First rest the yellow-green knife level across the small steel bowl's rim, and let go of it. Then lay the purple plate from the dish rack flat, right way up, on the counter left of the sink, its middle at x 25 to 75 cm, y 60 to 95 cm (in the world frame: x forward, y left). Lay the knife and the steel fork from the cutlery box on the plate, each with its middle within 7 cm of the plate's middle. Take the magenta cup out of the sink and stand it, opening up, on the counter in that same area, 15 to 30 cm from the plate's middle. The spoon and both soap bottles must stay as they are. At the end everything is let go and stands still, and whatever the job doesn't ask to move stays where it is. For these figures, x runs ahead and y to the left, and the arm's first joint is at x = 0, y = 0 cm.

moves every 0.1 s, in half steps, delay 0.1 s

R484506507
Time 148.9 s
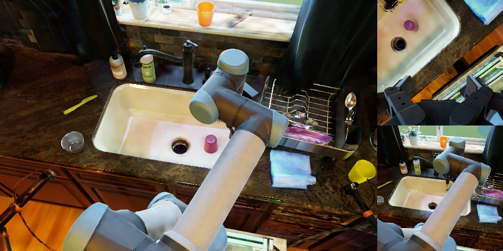C557 R529706375500600497562498422085

R467510517
R433524532
R410532541
R381542553
R372546557
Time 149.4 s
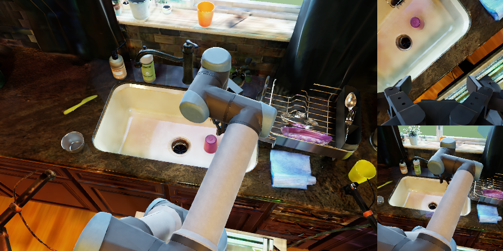C557 R514710382500600498562498422085

R364550560
R366548561500498500500
R366546561
R366546561
R364546560
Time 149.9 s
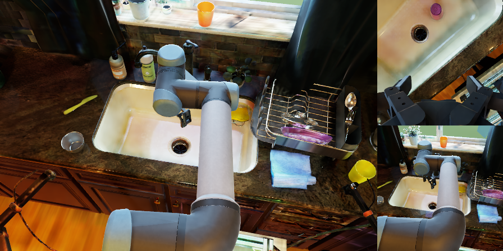C557 R487720395501600498563498422085

R366546561
R366546561
R366546561502500501500
R366546561
R367546560
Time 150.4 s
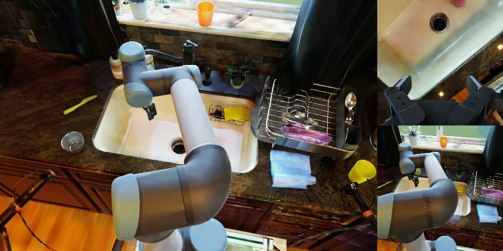C557 R457730410500600499563499422085

R367548560
R366548559
R366548561
R366548561
R367548560500498500500
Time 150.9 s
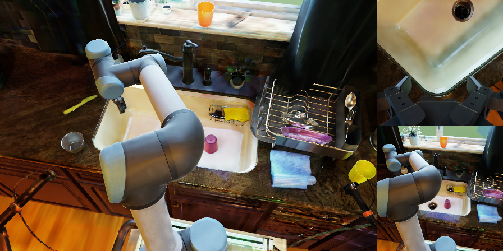C557 R427739424500600499563499422085

R366548559
R366550559
R367550560
R368550558
R367550557
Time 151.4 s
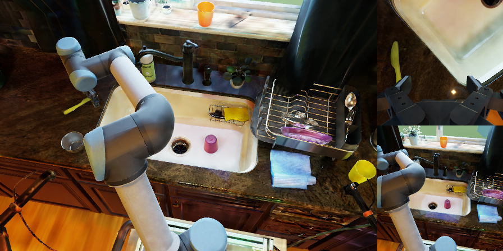C557 R393750440500600500563500423085

R378548553
R390544548500498500500
R422534533
R443526520
R474518506
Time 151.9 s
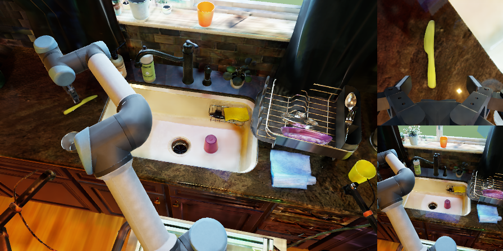C557 R372757450499600501564501423085

R489512501
R501510496
R501508496
R501508496
R500506497
R500506497
R500504497
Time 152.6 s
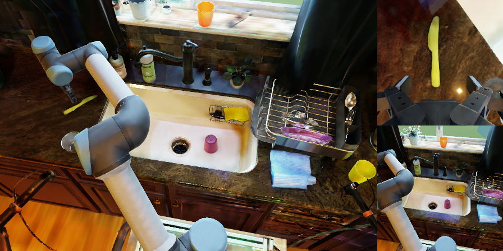C557 R370758451499600500564500423085

R500504497
hold
hold
R503518508500500500460
R505534515500498500460
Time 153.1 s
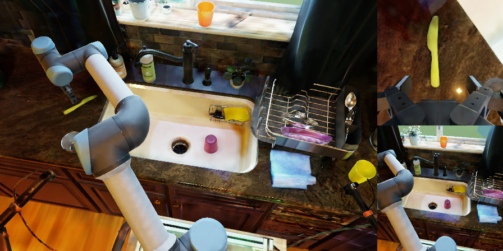C557 R370759451500600500564500423085

R511566528500496500460
R514584533500496500467
R513584527498498499483
R510568516498500499491
R506550505
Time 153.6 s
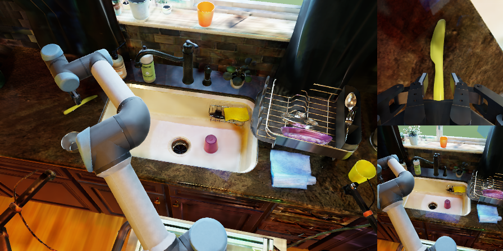C557 R371773456500600500566500425036

R505542504
R505526504
R505514504
R505504504
R503504503
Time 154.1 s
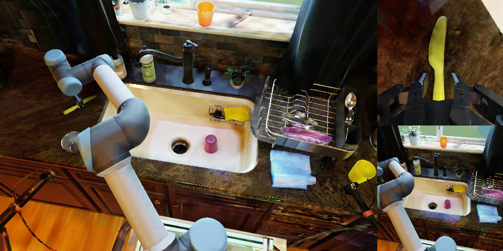C557 R372779456500600500566500425035

R503504503
R503502503
R503502503
hold
R502500501500500500464
R500500500500500500464
R500500500500500500465
R500500500500500500480
R500500500500500500484
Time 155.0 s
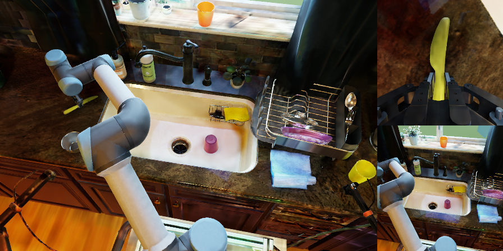C557 R372780456500600499566500424016

R500500500500500500484
R500500500500500500484
hold
R501482493
R502462489
R503422471
R503394460
R505384430
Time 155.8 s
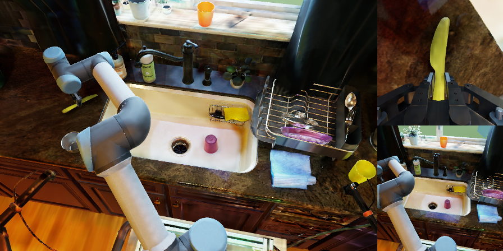C557 R373772453500600499565499424016

R506392410
R510426377
R510452359
R512480344
R512484344
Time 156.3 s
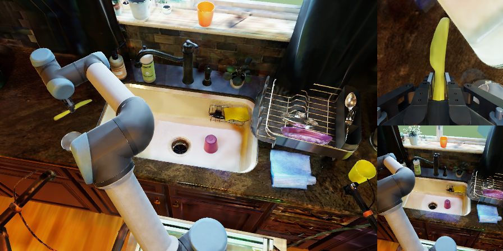C557 R375757429501600499565499424016

R511490354
R511490367
R507490403
R505490430
R500490469
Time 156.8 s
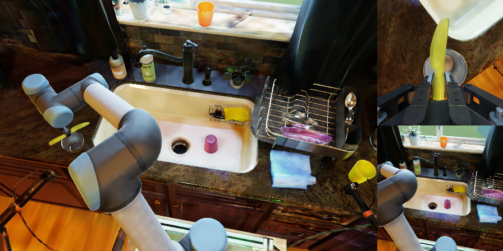C557 R378756401501600499565499424016

R500492484
R498492496
R498492496
R497490497
R497490497
R498494499
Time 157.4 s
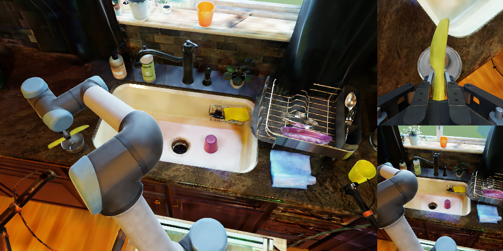C557 R378756398500600499566499424016

R498496499
hold
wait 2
R505514504
R509530508
R511546509
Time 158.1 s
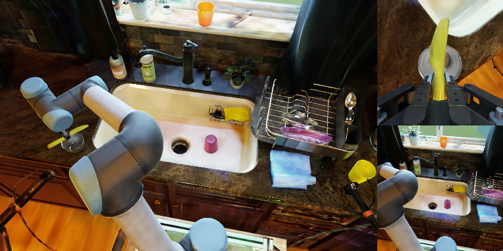C557 R379757399500600500566500425016

R510552506
R507548504
R506540502
R503526503
R503518503
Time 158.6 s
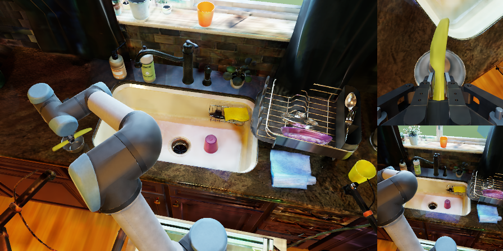C557 R380764399499600500566500425016

R503512503
R503510503
R503510503
R502508501
R500504500
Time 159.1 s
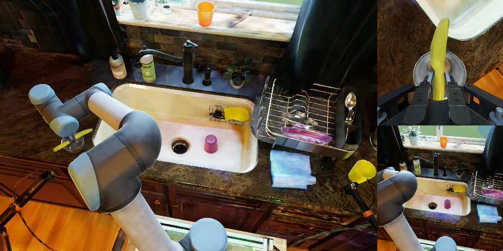C557 R380765399500600500566500425016

hold
R500500500500498500524
R500500500500498500524
R500500500500500500524
R500500500500500500516
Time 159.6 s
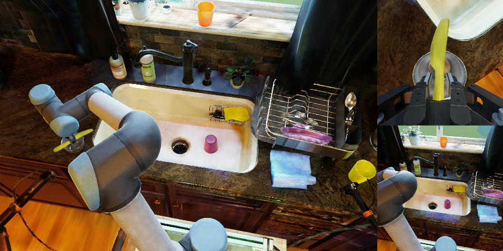C557 R380766399500600500566500425030

hold
hold
hold
R500480500
R500460500
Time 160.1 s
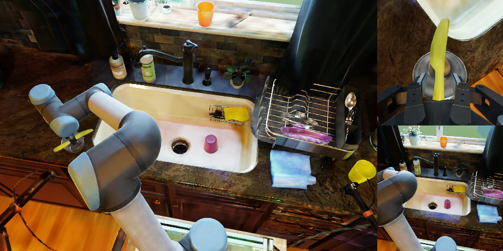C557 R380766399500600499566500425039

R509418502
R519388506500502500500
R555372513500506500500
R585378518497508500500
R618396522496510499500
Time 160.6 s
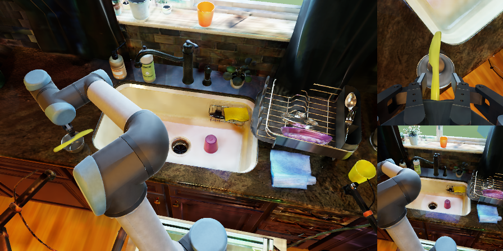C557 R388745401501600498564498423039

R630410524493510499500
R640422525491512498500
R640422525493512499500
R642426522493512499500
R642430519493512499500
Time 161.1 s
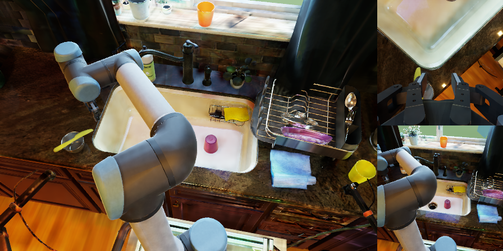C557 R419727407502600492557492418039

R646434514491512498500
R646438511491512498500
R649442507490512497500
R651446505490514497500
R652450501490514497500
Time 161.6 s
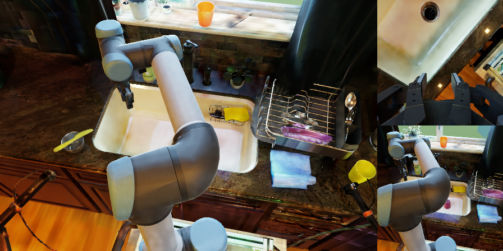C557 R449715410503599484549484414039

R653454499491516498500
R654458495491516498500
R655462491491516498500
R656468486490514497500
R656470484490516497500
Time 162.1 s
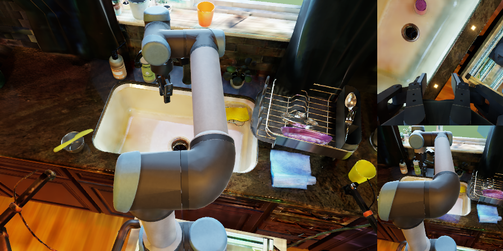C557 R488707409502597474536475410039

R656476481490516497500
R656480478491516495500
R656486475490516494500
R657488471488518495500
R654492468488518495500
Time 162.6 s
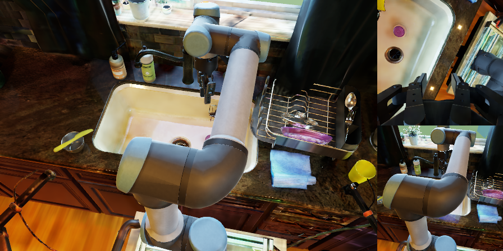C557 R520704405502594466524466409039

R654496468490516497500
R654498468488516495500
R656498468487518497500
R656498468487518497500
R655498470488518495500
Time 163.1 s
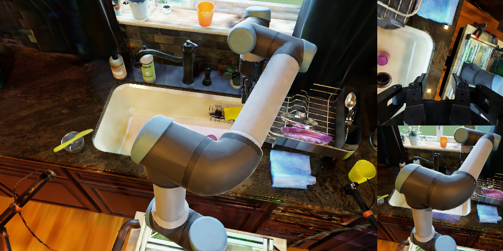C557 R555704397499590456510457411039

R654498468488516495500
R654498468488516495500
R654498468489516498500
R655498470487518497500
R644498470488516495500
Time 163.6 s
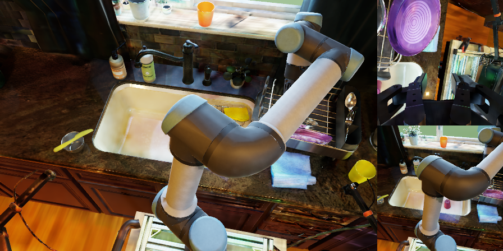C557 R593704390494585447496447415039

R630500474490514497500
R593500480494510498500
R567498486496508499500
R529496493
R513496498
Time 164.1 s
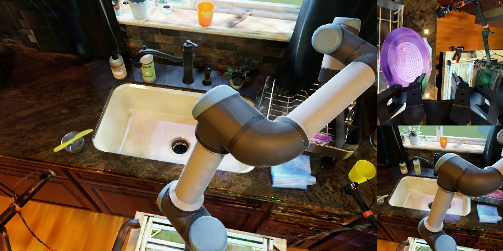C557 R614705385491582443488443419039

hold
hold
R497514500497506500500
R493530499496512499500
R488556495494520500500
R484572491493524502500
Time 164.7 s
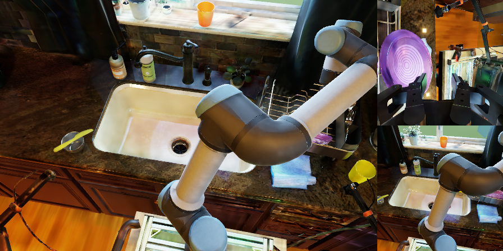C557 R613708385489581442484441421039

R485570484495518503500
R488556480496510502500
R493538478
R494528479
R495512488
